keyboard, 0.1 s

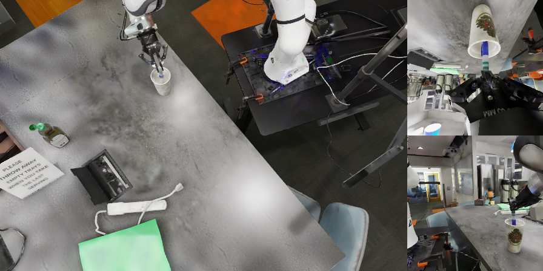R -180 1213 688, 31 61 -73, 93 -2 38, 16. Camera 1429, 1 95 30, 100 -1 0

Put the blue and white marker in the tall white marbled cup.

> f8 x16
